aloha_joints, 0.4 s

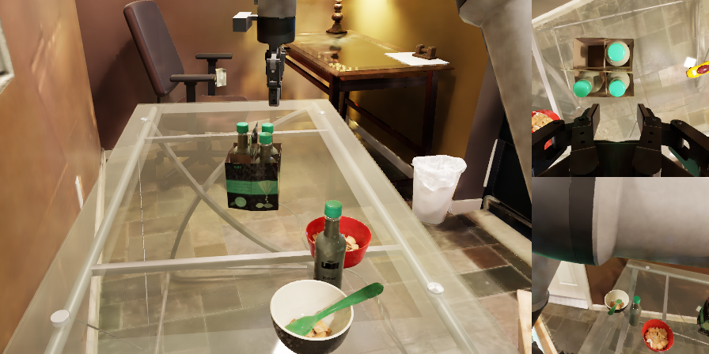R joints -225 -56 63 -98 -90 -61, 610 -417 236, 1 0 -100, 28 -96 0, 42. Camera 295 433 497, 33 -83 -45, -93 -37 0
[-3.926, -0.978, 1.105, -1.702, -1.567, -1.065, 0.50]

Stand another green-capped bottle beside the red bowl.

[-3.908, -0.933, 1.132, -1.764, -1.567, -1.067, 0.50]
